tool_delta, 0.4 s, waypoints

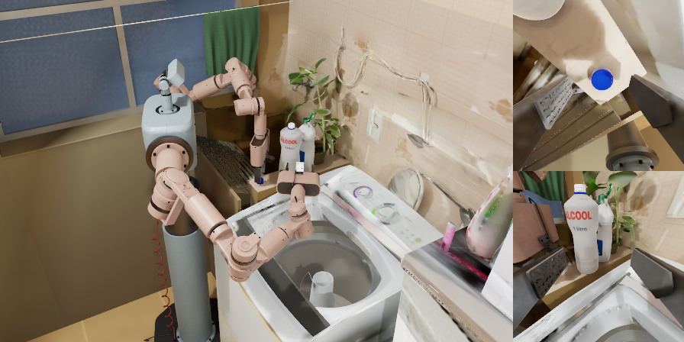R 164 958 1423, 11 17 98, 99 1 -12, 82. L 14 1081 1554, 0 100 0, -24 0 -97, 71. Camera 1603, 0 56 83, 100 0 0

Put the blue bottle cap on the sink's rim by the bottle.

R499498501500499500500 L486495436500500500511
